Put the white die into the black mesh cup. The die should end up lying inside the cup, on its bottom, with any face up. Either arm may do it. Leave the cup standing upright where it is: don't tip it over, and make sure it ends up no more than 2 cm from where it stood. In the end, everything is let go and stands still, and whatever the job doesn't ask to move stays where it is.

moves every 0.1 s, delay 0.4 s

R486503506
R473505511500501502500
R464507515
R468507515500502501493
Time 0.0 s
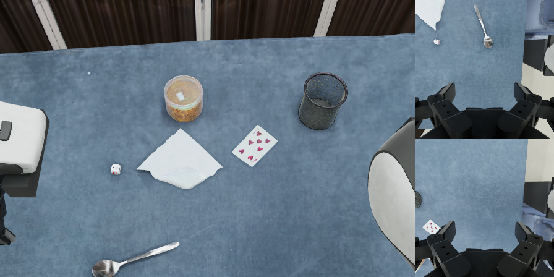C562 R566642299502600500501500400085e565557182 L439643300499600498500498400085e441556183

R469506514500502500493
R468507513500502500500
R468507514
R468507514500502500500
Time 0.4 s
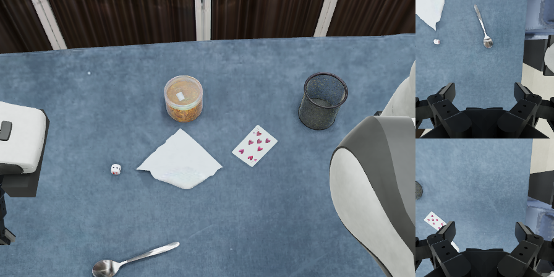C562 R554644304500600500499500400083e565554187 L439643300499600498500498400085e441556183

R468507514
R468508514500502500494
R469508514499502500494
R469508513
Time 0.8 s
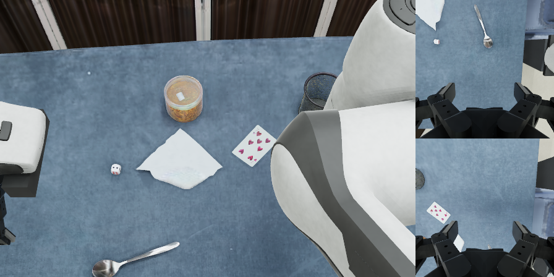C562 R540647310500600500497500400078e564551196 L439643300499600498500498400085e441556183

R468508514500501500500
R468509514500502501500
R469510513
R469510514500502500493
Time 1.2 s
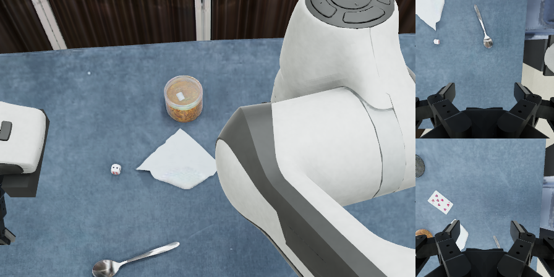C562 R527651315500600500495500400072e561549206 L439643300499600498500498400085e441556183

R469510514500502499493
R469510514
R470511515500501500500
R470512515500502500500
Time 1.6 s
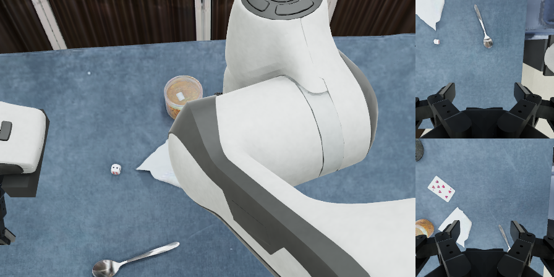C562 R514654321499600500492500400069e559549218 L439643300499600498500498400085e441556183

R470512513
R469512513500502500494
R470512514501502500494
R471514513500501499495
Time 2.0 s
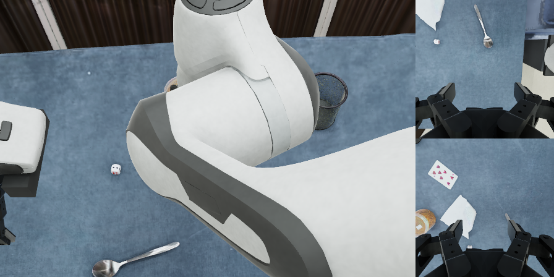C562 R502659326499600500490500400065e556550230 L439643300499600498500498400085e441556183

R470515513500502499500
R471515514
R472516514
R472517513500502500494
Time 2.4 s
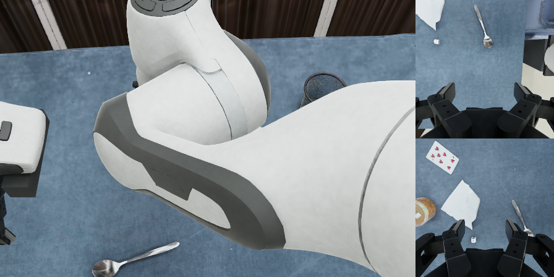C562 R489665331500600500488500401059e553553242 L439643300499600498500498400085e441556183

R472519513500502500494
R473519513
R474521512500502500500
R475522512
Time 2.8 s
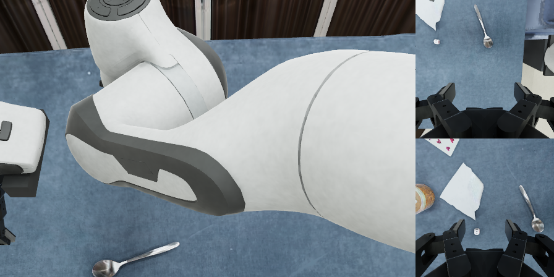C562 R477671336500600500486500401056e548559253 L439643300499600498500498400085e441556183

R477523512500501499500
R479526511501502499493
R481528510501502499493
R484527508
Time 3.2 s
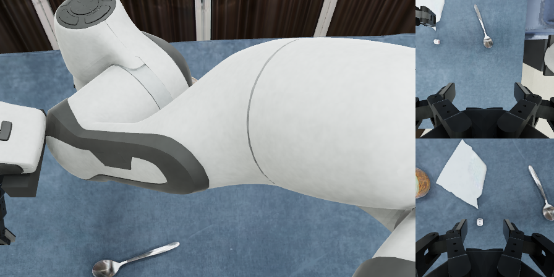C562 R466680340499600499484499401052e543567263 L439643300499600498500498400085e441556183

R490517506
R495513505
R498513503
R496517502
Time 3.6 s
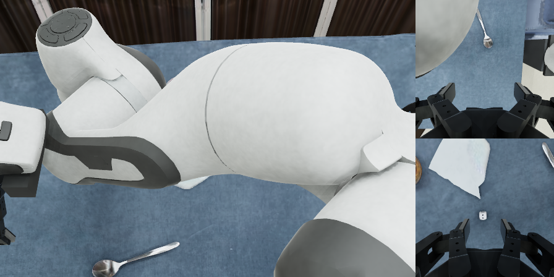C562 R458692344500600500482500402045e537575270 L439643300499600498500498400085e441556183

R496516502
R497510503
R499507503
R499507502
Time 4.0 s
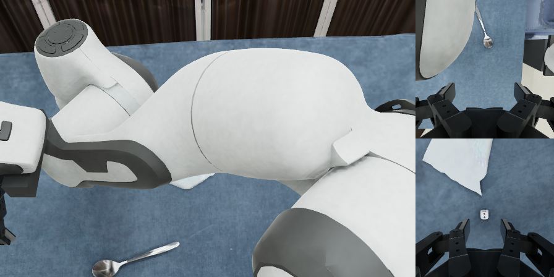C562 R456698345500600500482500402045e535579273 L439643300499600498500498400085e441556183

R498508501
R497508501
R498507502
R499504502
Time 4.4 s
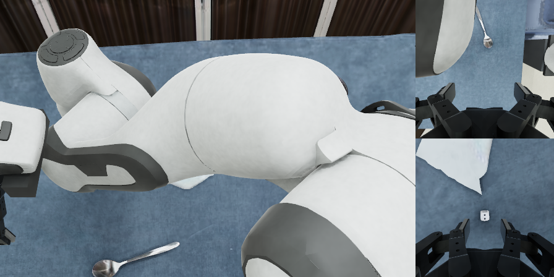C562 R456701345500600500482500402045e533582274 L439643300499600498500498400085e441556183

R500501502
hold
hold
hold
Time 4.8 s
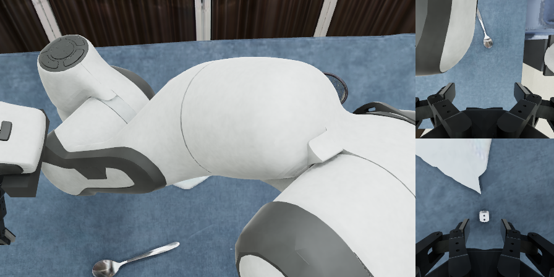C562 R455704345500600500482500402045e533583275 L439643300499600498500498400085e441556183

R500506500
R501510500500498500500
R501512500
R501509501500498501500
R500506501
R500506500500498500500
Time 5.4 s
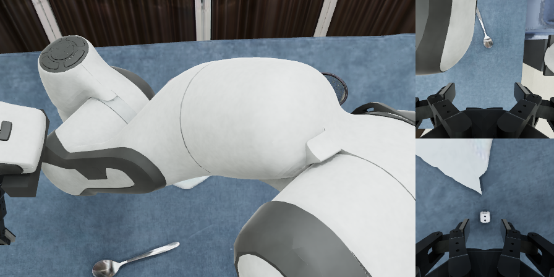C562 R455705345501600500483500402045e532584276 L439643300499600498500498400085e441556183

R501507500
R500505500
R500503501
R499501501500499501460
